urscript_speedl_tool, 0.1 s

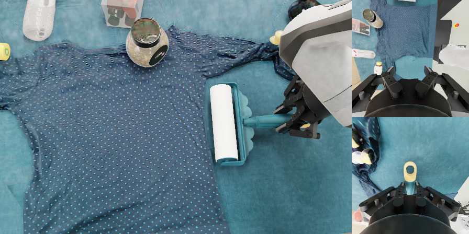R 214 790 313, -37 93 -1, 4 0 -100, 27. L -277 541 230, 2 100 -1, 12 -1 -99, 85. Camera 848, 0 93 37, 100 0 0

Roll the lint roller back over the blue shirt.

speedl(in_tool([-0.180, 0.007, 0.008, -0.05, 0.86, -0.20]), a=5) # right
rq_move(254) # right
speedl(in_tool([0.000, 0.000, 0.000, 0.00, 0.00, 0.00]), a=5) # left
rq_move(0) # left
